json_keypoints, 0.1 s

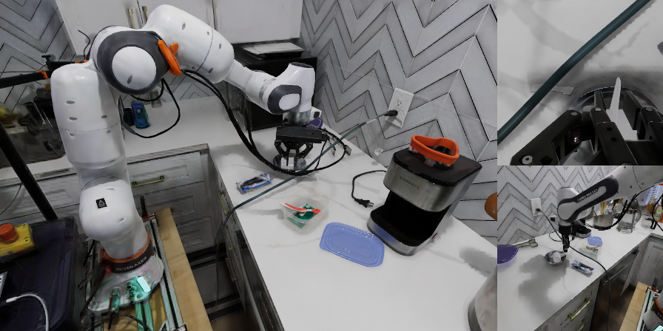R 583 38 69, 0 0 -100, -79 61 0, 26. Camera 116 -560 583, 36 74 -58, 89 -45 -2
{"arm": {"points": [583.5, 37.9, 188.7, 601.8, 23.9, 68.7, 565.1, 52.2, 68.7]}}

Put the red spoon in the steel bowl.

{"arm": {"points": [581.0, 34.0, 218.7, 598.6, 19.6, 98.7, 563.2, 48.4, 98.7]}}
